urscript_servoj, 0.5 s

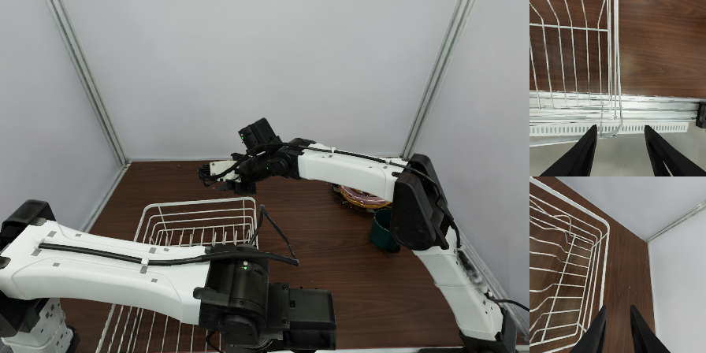R joints 51 134 123 -27 -14 -54, 380 121 188, 32 74 -59, 82 10 56, 28. L joints -94 110 98 -73 -19 -99, 27 14 153, 31 -10 -95, 7 -99 13, 58. Camera -170 11 657, 77 0 -63, -1 -100 -1
servoj([0.8816, 2.3343, 2.1464, -0.4645, -0.2359, -0.9508]) # right
rq_move(177) # right
servoj([-1.6426, 1.9276, 1.7176, -1.2819, -0.3232, -1.7198]) # left
rq_move(97) # left

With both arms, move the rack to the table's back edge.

servoj([0.9359, 2.4562, 2.1180, -0.1943, -0.2544, -0.8863]) # right
rq_move(174) # right
rq_move(98) # left
